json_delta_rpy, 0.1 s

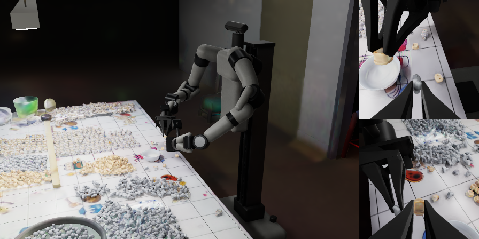R 407 113 140, 31 85 -42, 94 -35 -1, 12. L 382 151 99, -4 -90 -42, -99 8 -9, 9. Camera 887 1715 825, -31 -89 -34, -95 33 0

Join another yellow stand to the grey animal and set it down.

{"right": {"position": {"x": -3.6, "y": -0.7, "z": -0.6}, "rotation": {"roll": 0.6, "pitch": -0.3, "yaw": 0.6}, "grip": 0.00}, "left": {"grip": 0.00}}
